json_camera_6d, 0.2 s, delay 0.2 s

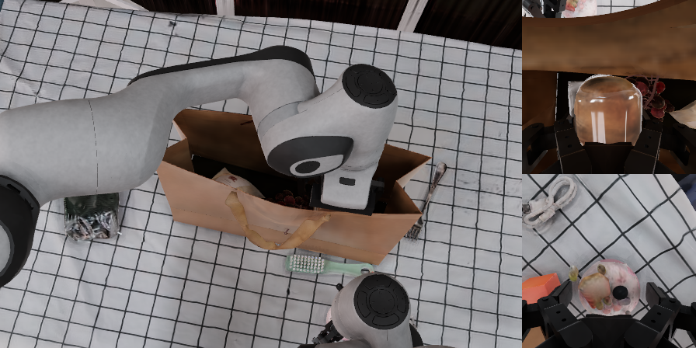R 150 260 1055, 0 30 95, -78 60 -19, 85. L 124 50 1008, -3 48 88, -99 -15 6, 60. Camera 1111, 0 -31 -95
{"right": {"position": [0.150, 0.260, 1.055], "rotation": [0.628, 0.741, -0.236, -0.778, 0.598, -0.193], "gripper": 0.085}, "left": {"position": [0.124, 0.050, 1.008], "rotation": [-0.162, 0.863, -0.478, -0.986, -0.155, 0.056], "gripper": 0.060}}

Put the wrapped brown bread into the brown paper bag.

{"right": {"position": [0.150, 0.260, 1.052], "rotation": [0.628, 0.741, -0.235, -0.778, 0.598, -0.193], "gripper": 0.045}, "left": {"position": [0.130, 0.052, 1.016], "rotation": [-0.145, 0.869, -0.473, -0.989, -0.137, 0.052], "gripper": 0.076}}
